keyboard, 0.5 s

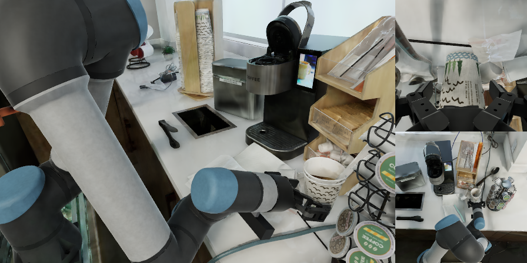R 224 426 430, 80 47 38, -43 0 90, 85. Camera 488, -4 48 87, 100 8 0

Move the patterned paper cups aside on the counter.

> d24 w11
